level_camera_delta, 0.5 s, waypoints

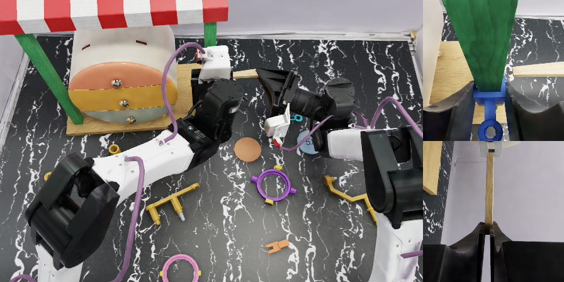R 116 712 524, -93 0 37, 0 -100 0, 8. L -1 702 494, -7 26 96, 100 -1 7, 32. Camera 853, 0 90 44, 100 0 0

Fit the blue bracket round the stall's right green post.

R495499502501501500492 L500504499499501500468
